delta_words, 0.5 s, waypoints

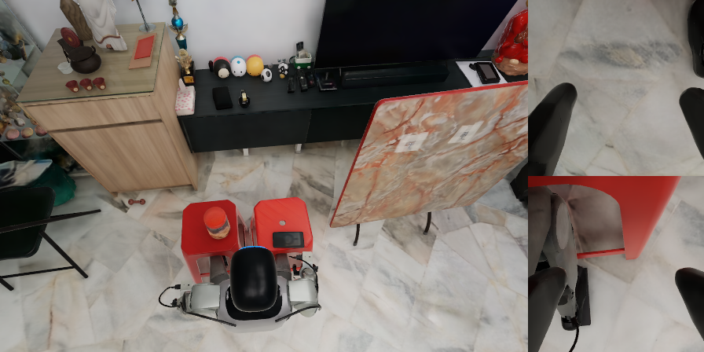R 188 1333 332, 0 87 49, 100 -1 1, 73. L -361 1355 183, -23 95 20, 97 21 9, 73. Camera 1289, 0 84 54, 100 0 0

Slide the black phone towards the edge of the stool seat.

R left 35 up 132 away 46 tipaway 15 ccw 5 tipleft 2
